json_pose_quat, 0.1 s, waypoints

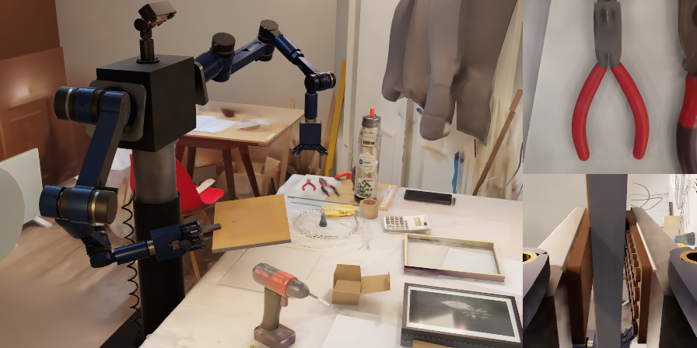R 268 -222 98, 79 59 15, 8 14 -99, 11. L 352 463 71, 0 0 -100, 97 26 0, 75. Camera 935 -1677 852, -32 88 -34, 94 34 0
{"right": {"position": [0.268, -0.222, 0.098], "rotation": [0.688, -0.572, 0.313, -0.318], "gripper": 0.011}, "left": {"position": [0.352, 0.463, 0.071], "rotation": [0.001, -0.608, -0.794, -0.001], "gripper": 0.075}}

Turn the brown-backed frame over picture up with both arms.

{"right": {"position": [0.282, -0.226, 0.122], "rotation": [0.715, -0.583, 0.264, -0.283], "gripper": 0.000}, "left": {"position": [0.353, 0.463, 0.071], "rotation": [0.002, -0.609, -0.793, 0.000]}}
